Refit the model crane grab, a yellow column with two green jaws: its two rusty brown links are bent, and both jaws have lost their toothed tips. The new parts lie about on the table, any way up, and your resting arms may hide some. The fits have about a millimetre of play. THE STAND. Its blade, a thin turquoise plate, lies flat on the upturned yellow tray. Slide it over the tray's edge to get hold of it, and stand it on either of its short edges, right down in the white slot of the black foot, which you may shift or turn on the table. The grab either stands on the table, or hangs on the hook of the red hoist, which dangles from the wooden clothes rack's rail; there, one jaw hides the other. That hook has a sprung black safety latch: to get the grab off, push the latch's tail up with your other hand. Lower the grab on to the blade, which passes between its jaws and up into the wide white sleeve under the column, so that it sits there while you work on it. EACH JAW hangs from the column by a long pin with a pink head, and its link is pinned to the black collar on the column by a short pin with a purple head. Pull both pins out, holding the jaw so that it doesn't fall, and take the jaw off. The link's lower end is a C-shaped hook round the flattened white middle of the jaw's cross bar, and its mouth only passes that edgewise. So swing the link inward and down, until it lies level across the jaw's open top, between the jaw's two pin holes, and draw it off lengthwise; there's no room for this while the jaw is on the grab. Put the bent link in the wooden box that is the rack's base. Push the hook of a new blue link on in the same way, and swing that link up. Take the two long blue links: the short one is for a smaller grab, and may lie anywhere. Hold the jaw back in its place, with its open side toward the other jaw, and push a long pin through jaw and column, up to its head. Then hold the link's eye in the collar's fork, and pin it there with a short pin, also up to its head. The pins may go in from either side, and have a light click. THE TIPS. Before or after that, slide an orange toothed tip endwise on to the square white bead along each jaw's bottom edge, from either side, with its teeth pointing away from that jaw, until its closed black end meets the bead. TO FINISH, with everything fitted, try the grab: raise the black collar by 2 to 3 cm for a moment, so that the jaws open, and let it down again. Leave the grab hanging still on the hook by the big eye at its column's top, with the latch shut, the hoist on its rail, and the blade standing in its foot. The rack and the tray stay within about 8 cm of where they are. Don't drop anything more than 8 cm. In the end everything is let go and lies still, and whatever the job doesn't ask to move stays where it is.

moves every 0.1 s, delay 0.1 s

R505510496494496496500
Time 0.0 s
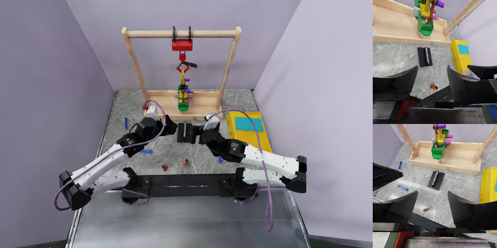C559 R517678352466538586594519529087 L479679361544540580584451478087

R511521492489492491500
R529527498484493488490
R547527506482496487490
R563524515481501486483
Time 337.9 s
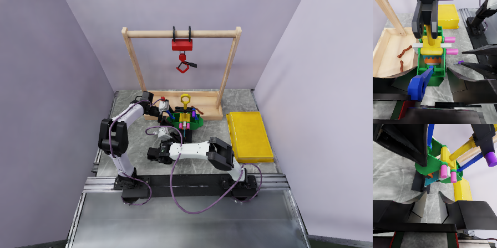C559 R493705357516530594582443505035 L484698383595531495495500400086

R499543470487492541506 L484471499499500494500
R506548471488492535500 L487471496499500494500
R508548473489493529505 L492479493497501495483
R507544475489493527500 L495486492497501497483
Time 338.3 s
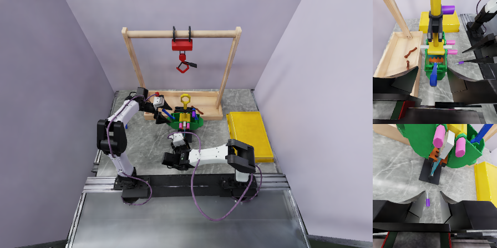C559 R498714349500541591595471513040 L479691385596527497497502400086

R498532481491494523500 L498489492497501498472
R494524485493495519500 L499492493498501498484
R490514490495496514500 L499493493498501498474
R491510492497497509500 L499492495498500498485
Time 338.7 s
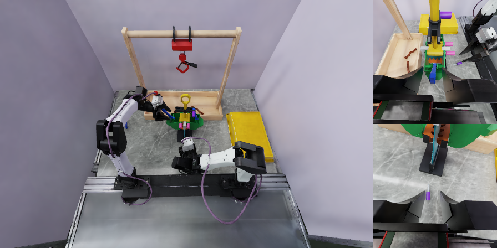C559 R503724344487547588598492518043 L478688384597526496496501400054

R494508493498497505500 L499493495498500498489
R496508494498497503500 L498494496
R498509494498497501500 L498493496
R500509494498497500500 L498494496
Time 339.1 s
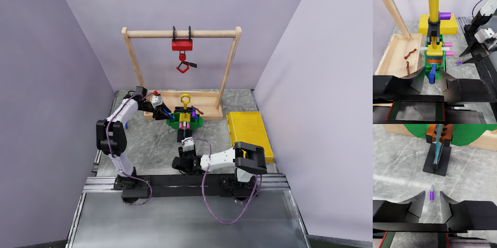C559 R501724344484546587598499519043 L479688384597525496496501400041

R500508495498498499500 L498494496
R500505496 L499494496
R499503499 L499495497
R500502500 L500496497
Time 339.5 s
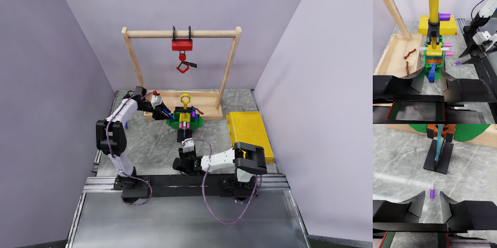C559 R501726342482548586598499521043 L478687384597524496496500400041

R501502500 L500498498
R501502500
hold
hold
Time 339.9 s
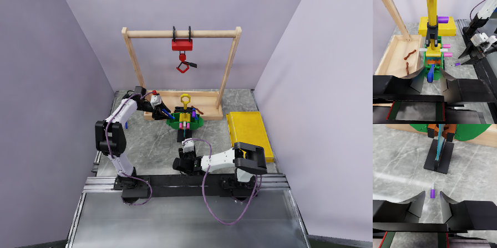C559 R501726342482548586598499521043 L478686383597524496496500400041

hold
hold
hold
hold
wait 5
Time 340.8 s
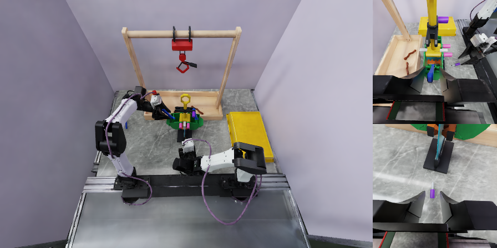C559 R501727342482548586598499521043 L478686383597524496496500400041

R499507500499500501500 L498503501500500500479
R497515500498501503500 L497504501500500500479
R497522499498501503500 L497504501500500500473
R497527499497501503500 L498504500500501500487
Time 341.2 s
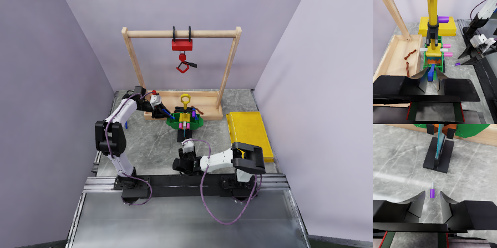C559 R501729342483549586598498520043 L478686383597524496496500400019

R498526499498501503500 L500503499500501500492
R498523499498500503500 L500503500
R497514500499500503500 L501503502
R497507500499500504500 L501503504
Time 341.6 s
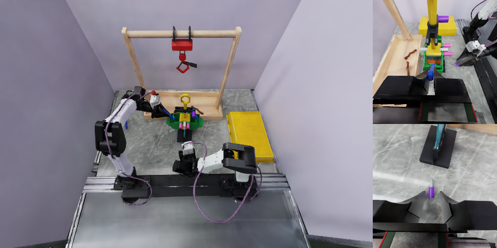C559 R502737342485550585598497519043 L477686383597524496496501400009

R496501500499500504500 L504501504
R497500500499500504500 L507499504
L510498503
L512497503
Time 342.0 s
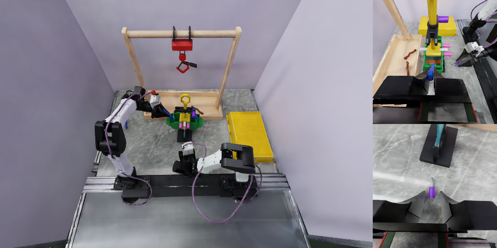C559 R501738342484550585598499519043 L477686383597524496496500400009

L513496503
L514497502
L514497501
L513498500503500500500
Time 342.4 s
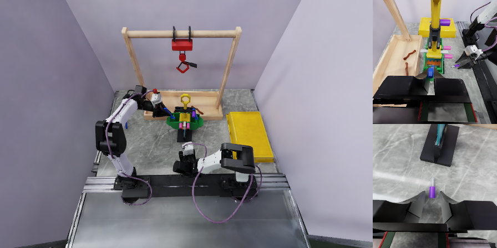C559 R501738341483550585598500520043 L479685384597523496497497400009

L513499500504500501500
L513500500504500501500
L513501500503500501500
L513503500503500502500
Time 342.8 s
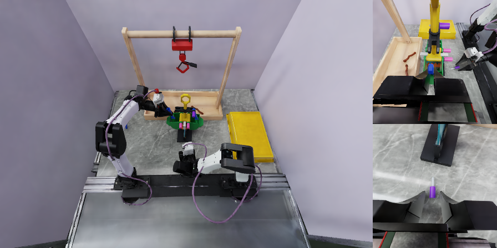C559 R501738341483551585598501520043 L482684384598522496496498400009

L512504500503500502500
L512505500502499502500
L512506500502499502500
L511507499502499503500
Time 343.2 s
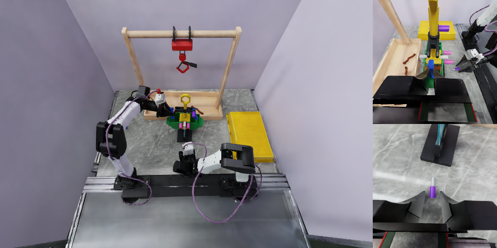C559 R501738341483551585598501520043 L485684383598521495495499400009

L509506499501499503512
L507506500501499503512
L506505500502499503509
L503505501502498503500
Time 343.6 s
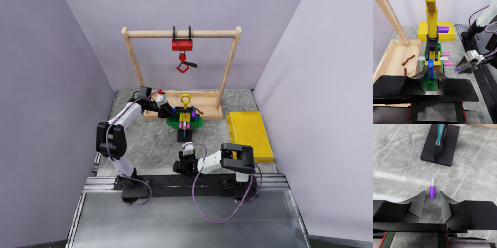C559 R501738341483551585598501520043 L487685383598520494494498400020

L502505502502498503500
L502506502502498503500
L501505501502498503500
L500503500501499503500
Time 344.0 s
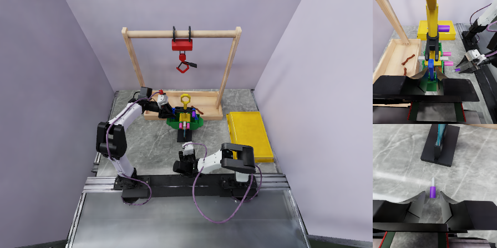C559 R501738341482550585598501520043 L487686383597522495495499400020

L499501500501499504500
L499500500501499504500
L499498500501500505500
L500496502502500505500
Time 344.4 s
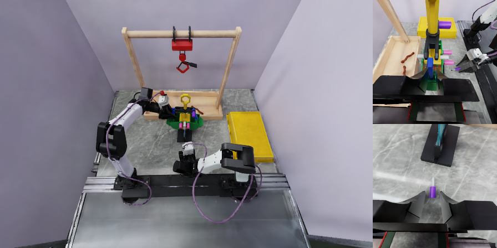C559 R501738341482550585598501520043 L487688383597525496497498400020

L499494502503501506500
L499496502502501506500
L499498501501501506500
L499501501500501506500
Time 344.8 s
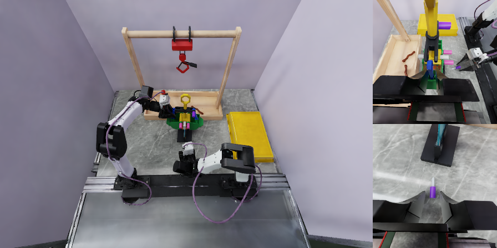C559 R501738341482550585598501520043 L487686383595530497497500400020

L499503502500500506500
L499504502500500507500
L499504503500500507500
L500503503500501506500
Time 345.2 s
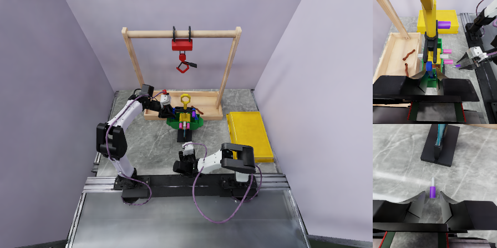C559 R501738341482550585598501520043 L487685382594534497497500400020

L500503504500501504500
L500505504499501503500
L500507503
L500507504
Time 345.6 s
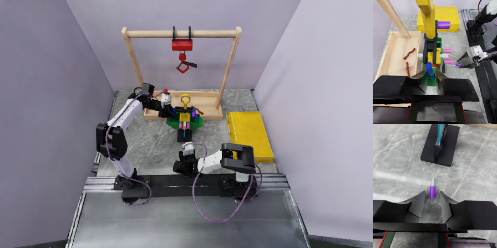C559 R501738341482550585598501520043 L486685382593538498497501400020

L501506504
L501503502
hold
L500498500
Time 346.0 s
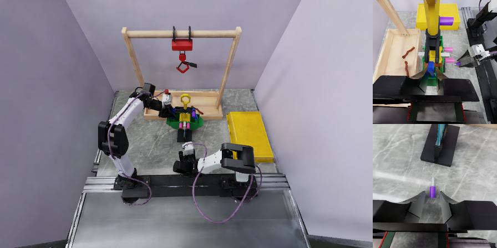C559 R501738341482550585598501520043 L486687383592539496497499400020

L500498500
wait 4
L501496500501501496500
L501493500501501493500
L500493500501501491500
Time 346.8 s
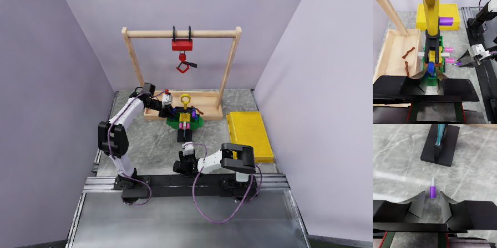C559 R501738341482550585598501520043 L487687383592539496496500400020

L500494499500502490500
L499496496499502489500
L497495497498501489500
L497495496498501489500
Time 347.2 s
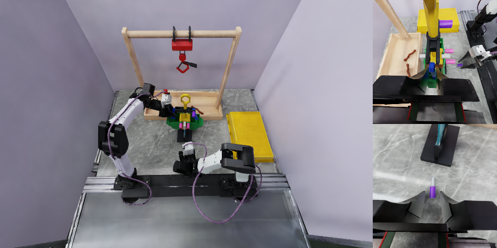C559 R501738341482550585598501520043 L487686384594534496495502400020

L497493496499501489500
L497491496499501489500
L496490495500501489500
L496488495500501489500
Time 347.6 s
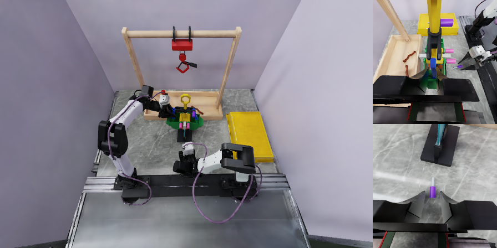C559 R501738341482550585598501520043 L487688384596528496495500400020

L496487494500502489500
L496488494500502489500
L495489493500502490500
L495491492500501492500
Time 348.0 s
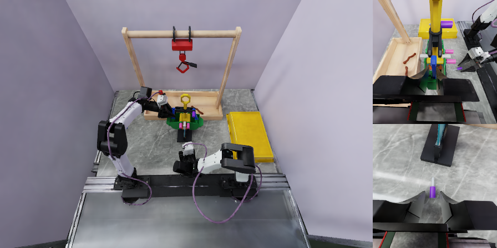C559 R501738341482550585598501520043 L486688384597522495495500400020

L496490493500501494500
L497488493501501495500
L497488493501501495500
L497490493500501496500
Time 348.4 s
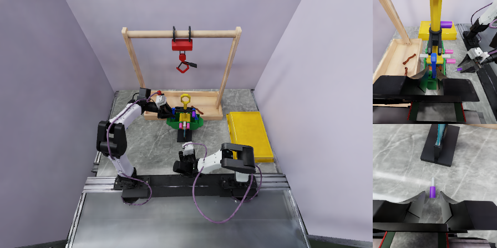C559 R501738341482550585598501520043 L486688384598519496496500400020

L497491493500501496500
L497492494500501497500
L498495496
L500499498500501499480
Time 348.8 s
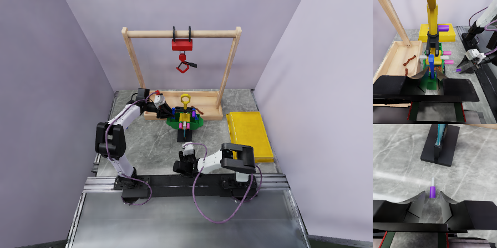C559 R501738341482550585598501520043 L485685383599516495495500400020

L500502499499500500480
L500503500499500501488
L500503500499500501493
L500503500499500501493
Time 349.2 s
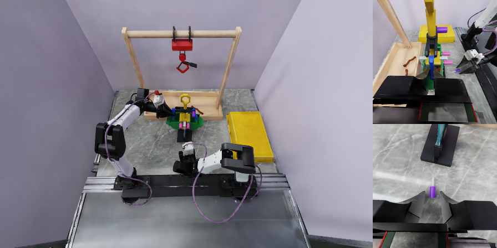C559 R501738341482550585598501520043 L485684383599515495494501400009

L500503500499500501493
L500503500
L500502500
R500500500500500500460 L500503500
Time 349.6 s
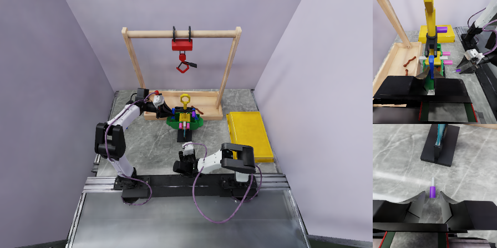C559 R501738341482550585598501520043 L485684383599515495494502400009

R500500500500500500460 L500504500498499501493
R504501500500500497469 L501503500498499502493
R508503499500500495486 L502503500498499503493
R511495499499500493486 L502502500499499504493
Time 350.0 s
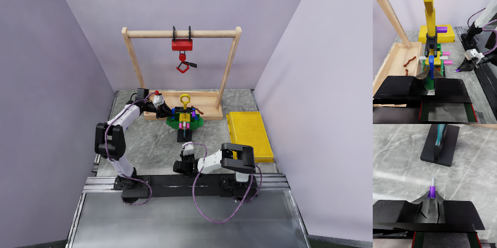C559 R501738341483551585598501520015 L485684383599515494494502400009

R514487499499500491486 L502501502499499505493
R513470499499500491490 L501501503500499504493
R509456499499500493490 L502502502500499503493
R500438499500500496490 L502503502
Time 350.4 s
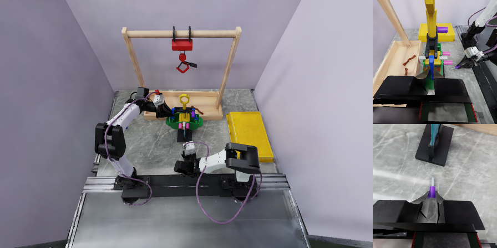C559 R505734341487552584598493520015 L484684382598518495495500400009

R495428499 L502503503
R495423498 L501503502
R497422497500501496490 L501504502500499502493
R497421498501501497490 L501503502500499503493
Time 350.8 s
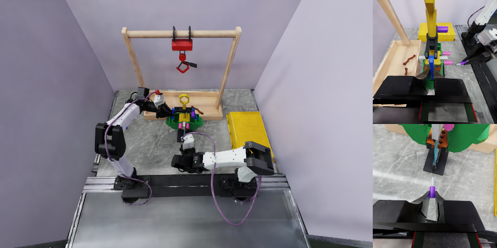C559 R502712341485552584598496520015 L484684382598518495495500400009

R496419499502501498490 L502502502500499504493
R492420507505504501490 L502501502500500505493
R489421515508507503490 L502501502500500505493
R484437530511512503490 L502500502501500504493
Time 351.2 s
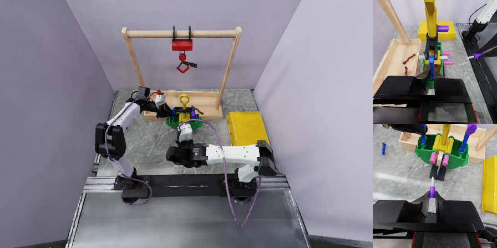C559 R497687341484549585598500519015 L485685382598522495496499400009

R480456542513515501490 L501501501501500504493
R479481554512518499490 L501500502501499505493
R479493560511519498490 L502500502501500505493
R485496552509514499490 L502499502501500505493
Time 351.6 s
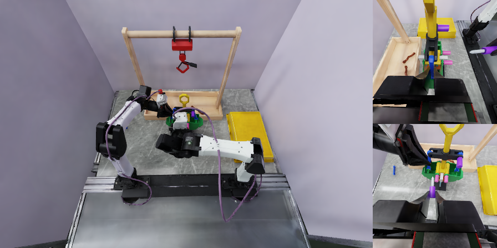C559 R491673352493540591600503506015 L485685382597526495496499400009

R490494542507510500490 L502499502501500504493
R496493525505505501490 L501499502502500504493
R496490515504502502490 L501499502502499504493
R494492509503501501490 L502498502502500504493
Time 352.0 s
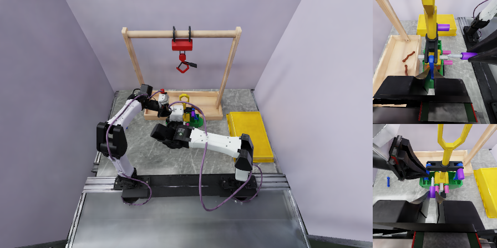C559 R489674363503536593600502496015 L486684382595530495495499400009

R494493507 L502498502502500504493
R495494506 L501497502502500503493
R495494506 L501498502
R496496506 L500498502
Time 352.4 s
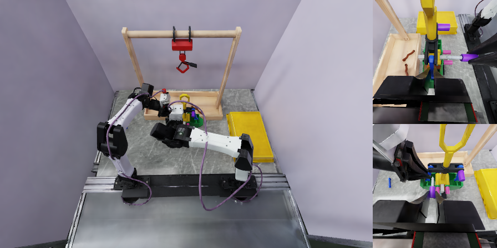C559 R488673364503535594600502496015 L486684382594533495496499400009

R498500505 L500498502
R499502503 L500498502
L500498502
L500498502
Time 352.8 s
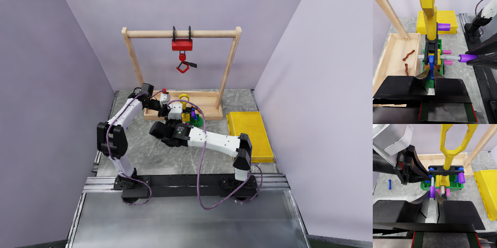C559 R488672365504534594600502495016 L486684382594534496496499400009

L500498502
L500498502
L500498502
L501499502
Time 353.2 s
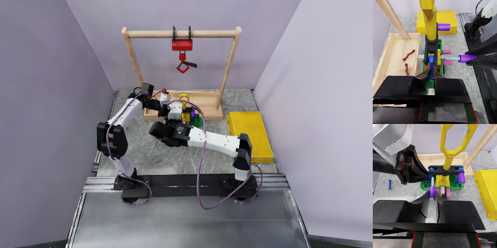C559 R488672365504534594600502495016 L486684382594534496496500400009

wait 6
R499500501
R498500503
R498500505
R497501507501499499490
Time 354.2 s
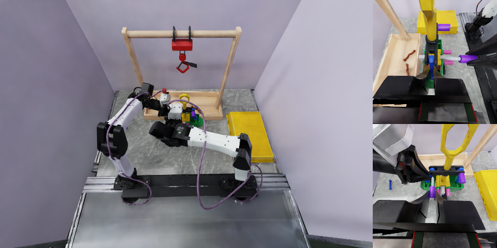C559 R487672366504534594600503495016 L487684383594534496495501400009

R498503508
R498504508
R499506507500499497490
R499508507499499496490
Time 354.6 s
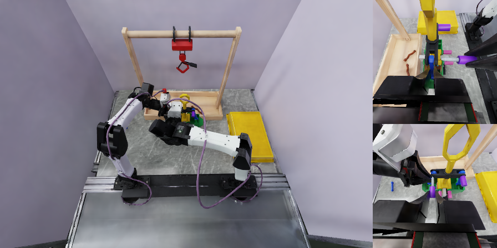C559 R486670368503532595600504495016 L487684383594534496496501400009

R500509505499499496490
R500510503498499496490
R500510501498499497490
R500509501498499497490
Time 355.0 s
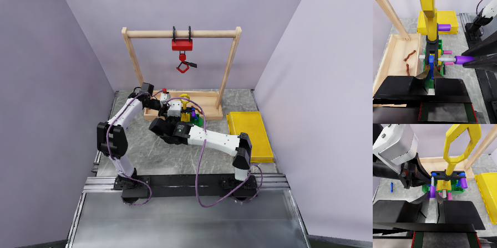C559 R486670369503531595600503495016 L487684383594534496496501400009

R500509501498499498490
R500509500
R500509500
R499509500
R499508501
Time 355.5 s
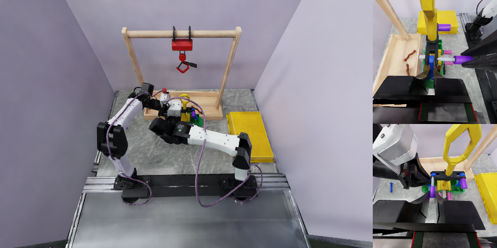C559 R486670369504531595600503495016 L487684383594534496496501400009

R499508502
R500508503
R500508504
R501508503
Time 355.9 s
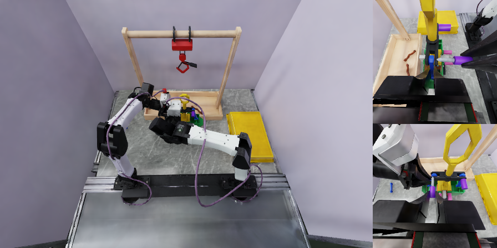C559 R486670370503531595600503496016 L487684383594534496496501400009

R501508502
R501508502498500498490
R502508501498500498490
R502508501498500498490
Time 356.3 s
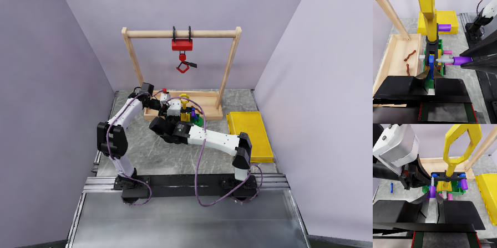C559 R486670370503531595600503496016 L487684383594534496496501400009

R502508501498500498490
R501508501498500498490
R501508501498500498490
R501508500498499498490
R501508500498499498490
R502506495498500498490
R503503490
